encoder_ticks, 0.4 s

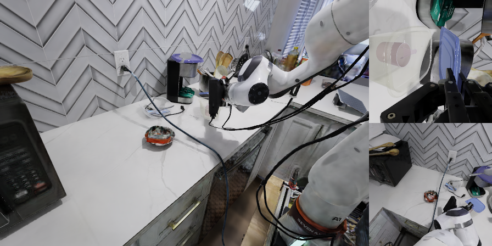R joints -22 -13 -5 -144 -141 158 -122, 514 -262 154, 70 -59 -40, 31 -26 92, 8. Camera 163 511 504, 47 -69 -55, -80 -60 7
1803,1900,1994,414,447,3850,661,8

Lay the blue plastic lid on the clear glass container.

1811,1932,1992,419,416,3831,698,2
